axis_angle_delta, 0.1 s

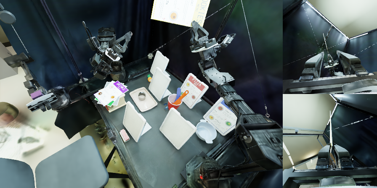R 166 -26 583, -5 66 75, 48 67 -56, 1. L -59 99 554, 70 -10 71, -51 -77 38, 45. Camera -306 -332 772, 37 53 -77, 82 -58 0

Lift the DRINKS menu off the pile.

right position: 0.0 0.0 0.0; rotation: 0.87 -0.30 -0.38 0.1; gripper: 0.0
left position: -5.1 3.4 -5.0; rotation: 0.91 0.12 -0.39 20.7; gripper: 4.6
